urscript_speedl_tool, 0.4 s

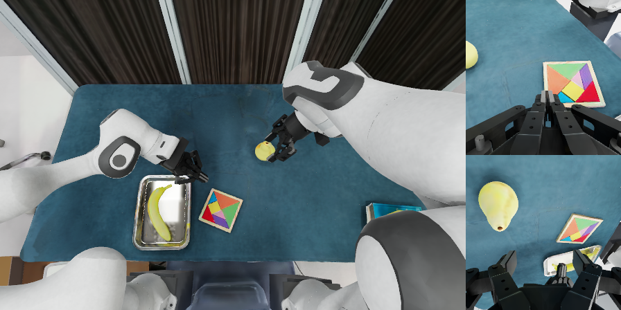R 113 703 331, -54 82 -18, -1 -23 -97, 71. L -103 779 262, 68 67 -29, -39 0 -92, 1. Camera 877, 0 92 40, 100 0 0

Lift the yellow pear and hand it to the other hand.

speedl(in_tool([0.091, -0.091, -0.001, -0.08, -0.31, -0.56]), a=5) # right
rq_move(15) # right
speedl(in_tool([0.001, 0.000, 0.001, 0.00, 0.00, 0.00]), a=5) # left
rq_move(255) # left
